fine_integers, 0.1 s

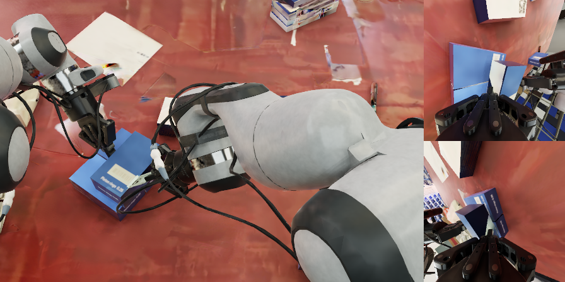R 480 108 103, 14 74 -66, -67 -42 -61, 0. L 540 207 100, -51 -49 -71, -24 -71 66, 0. Camera -13 -47 953, 58 2 -82, 3 -100 0
47960,10763,10320,-21226,9015,2204,0,53982,20654,10017,23656,-5491,-5514,35

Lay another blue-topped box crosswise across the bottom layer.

49496,11985,9027,-20871,8625,2272,0,54039,17773,8204,23119,-5823,-5660,10
